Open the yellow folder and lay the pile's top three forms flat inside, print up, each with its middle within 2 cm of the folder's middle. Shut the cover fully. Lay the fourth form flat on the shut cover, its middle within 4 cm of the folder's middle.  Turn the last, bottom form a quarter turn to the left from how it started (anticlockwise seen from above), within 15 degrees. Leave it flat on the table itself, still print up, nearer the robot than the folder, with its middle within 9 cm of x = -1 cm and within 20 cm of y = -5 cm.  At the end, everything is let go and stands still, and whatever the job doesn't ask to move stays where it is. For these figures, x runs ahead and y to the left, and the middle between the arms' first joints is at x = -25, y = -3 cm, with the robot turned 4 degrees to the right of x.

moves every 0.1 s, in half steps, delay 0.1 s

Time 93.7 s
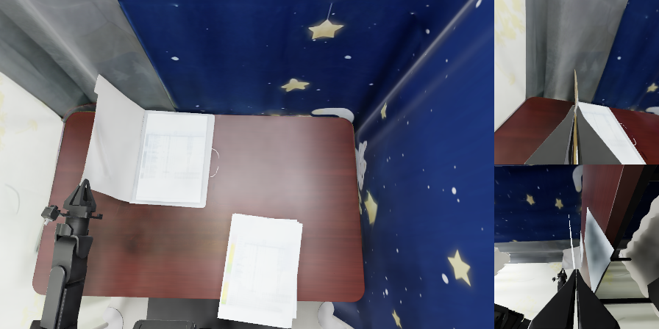C574 R530754205477502597499600498000e563694124 L394718302510493599596476489002e369732181

R503486504
R504488502
R504488502
R504488502
R502492500
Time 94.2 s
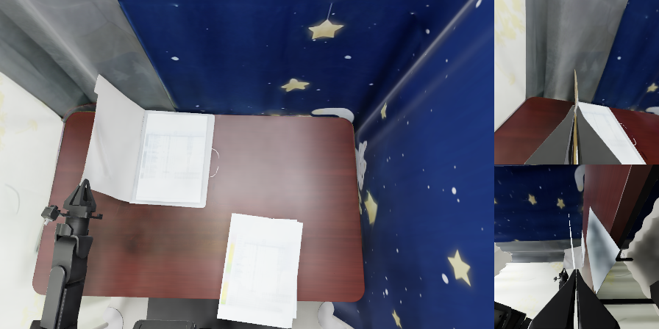C574 R530753205477501597499600499000e563693124 L394718302510493599596476489002e369732181

R502496500
hold
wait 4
R494498519
R489496537
R482488562502498500500
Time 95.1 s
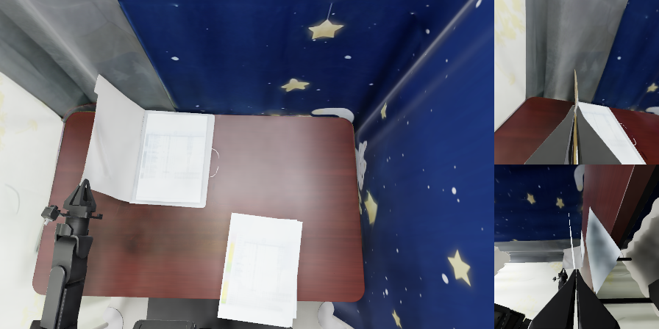C574 R530753206477503597500600497000e564693125 L394718302510493599596476489002e369732181

R478486580502498500500
R480480580506498501500
R478478578508498503500
R478484578504498502500
R476482582
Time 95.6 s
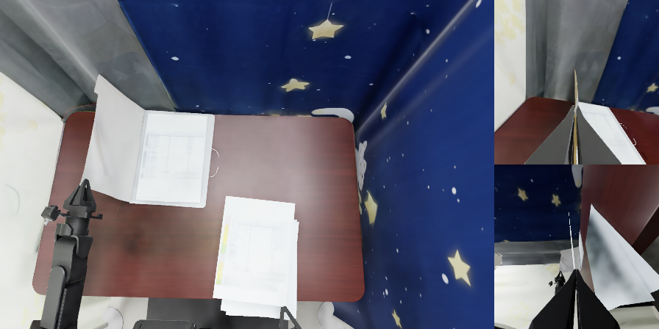C574 R526752221475507597502600494000e565698128 L394718302510493599596476489002e369732181

R474478583506498503500
R476484584502500502500
R476480582503500504500
R472478581503498506500
R470482581501498506500
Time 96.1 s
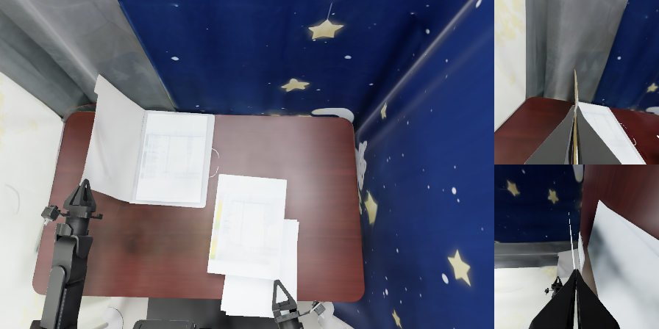C574 R522751238474509596504600492000e565708135 L394718302510493599596476489002e369732181

R470480577503498504500e479558538
R466480576505498505500e473560539
R464484578503502506500
R463484576503500504500
R453482573503498504500
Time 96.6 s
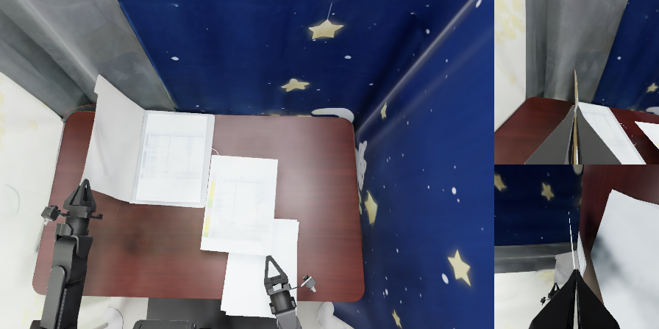C574 R516750255473512596504599489000e562720144 L394718302510493599596476489002e369732181

R447488568499498506500
R448488566
R444486564503500504500
R438494561500498504500
R437494557
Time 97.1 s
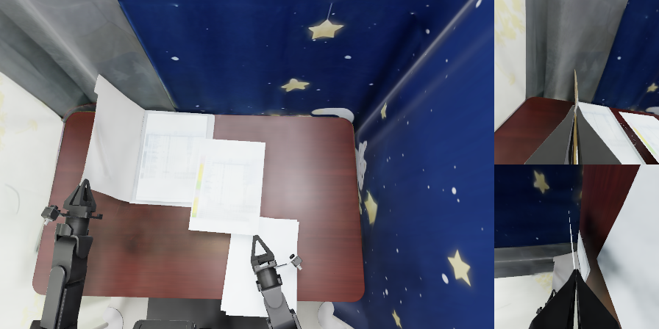C574 R506750268473514595504599486000e555731155 L394718302510493599596476489002e369732181

R435498555502498504500e441548551
R429506552498500504500e433546550
R430514546495500505500
R430514546498498502500
R428518544496498502500
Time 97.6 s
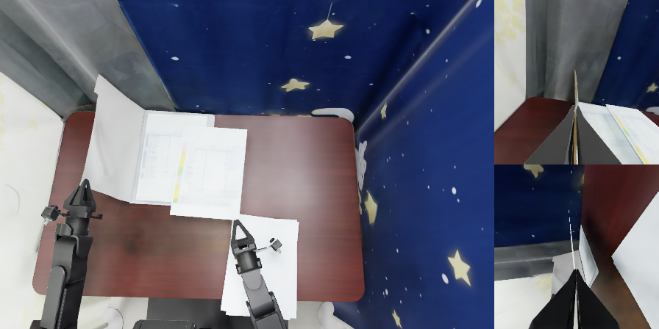C574 R492750279473514595502599486000e543741166 L394718302510493599596476489002e369732181

R424518541494496503500
R422514541496496503500
R424514543e437524553
R424516541496498502500e439520551
R427518537494498503500
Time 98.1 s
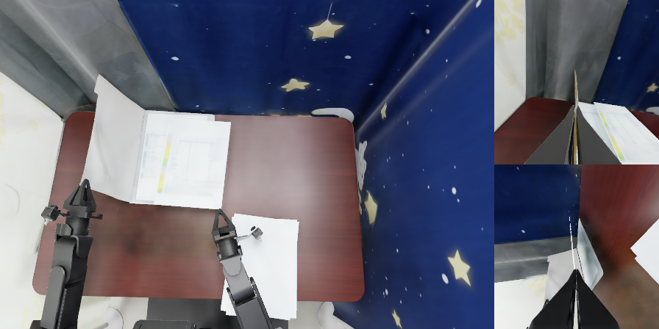C574 R478753287473517595502598482000e532746175 L394718302510493599596476489002e369732181

R435512534
R442512531496498502500
R448510526
R457506521e496506546
R463504520e506506547
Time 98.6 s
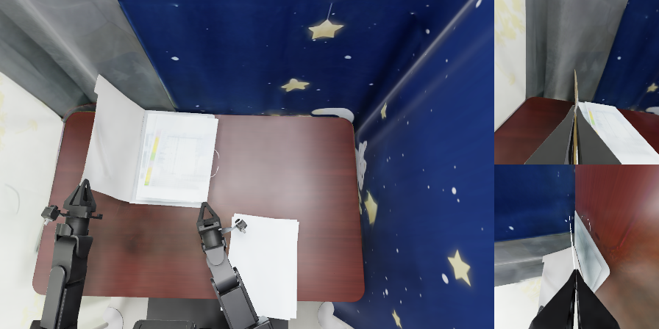C574 R468755293474520594501598479000e523749182 L394718302510493599596476489002e369732181

R464504516500492500500
R472508515
R472508513
R470506514
R466502516498498502500e501502540
